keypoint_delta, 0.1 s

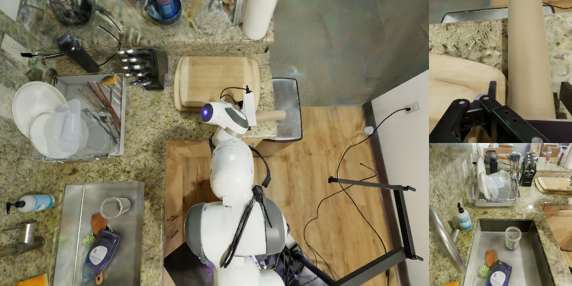R 185 937 341, 62 75 22, 10 21 -97, 74. Camera 1123, 0 98 22, 100 0 0

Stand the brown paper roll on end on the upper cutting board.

R500498498500502495499500504
